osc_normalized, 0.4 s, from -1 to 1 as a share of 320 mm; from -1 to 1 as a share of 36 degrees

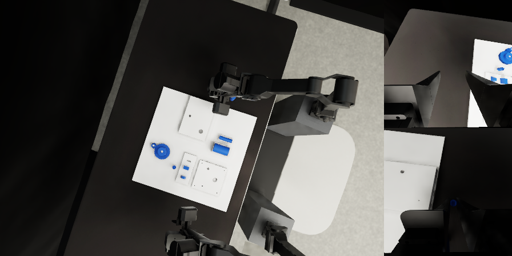R 411 -167 31, 51 10 -85, 20 -98 1, 9. L 359 347 136, 55 15 -82, 26 -97 0, 50. Camera 414 40 1196, 2 -4 -100, -93 -38 0

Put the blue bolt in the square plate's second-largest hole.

[-0.021, 0.057, 0.090, 0.006, -0.011, 0.071, 0.99, 0.000, 0.000, 0.000, 0.000, 0.000, 0.000, -0.16]
